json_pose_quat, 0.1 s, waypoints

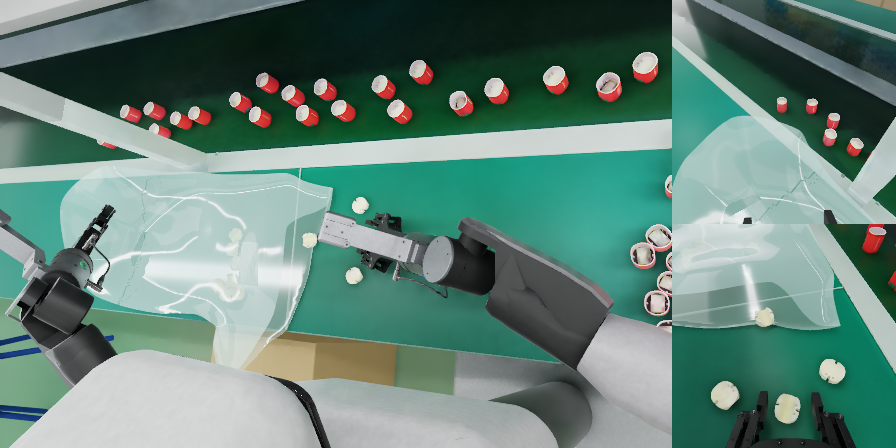R 279 220 28, 21 78 -59, 97 -26 0, 41. L 262 667 205, 51 57 -64, 75 -67 0, 70. Camera 155 -208 866, 15 50 -85, 9 -87 -49
{"right": {"position": [0.279, 0.220, 0.028], "rotation": [0.278, -0.708, -0.541, -0.359], "gripper": 0.041}, "left": {"position": [0.262, 0.667, 0.205], "rotation": [0.173, -0.827, -0.370, -0.387], "gripper": 0.070}}

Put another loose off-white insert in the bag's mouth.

{"right": {"position": [0.278, 0.219, 0.013], "rotation": [0.275, -0.708, -0.542, -0.358], "gripper": 0.042}, "left": {"position": [0.263, 0.666, 0.205], "rotation": [0.171, -0.829, -0.367, -0.385]}}
